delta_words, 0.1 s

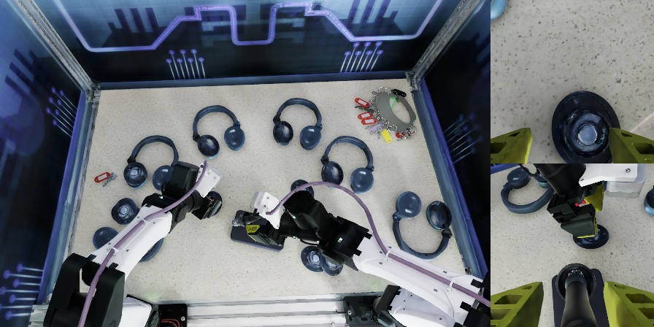R 13 765 184, -78 57 26, 37 7 93, 43. L -127 873 279, 27 88 40, 80 2 -60, 58. Camera 917, -1 92 40, 100 1 0

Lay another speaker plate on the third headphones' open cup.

R open 1 L right 7 down 17 near 11 tipnear 1 cw 3 tipright 1 open 1
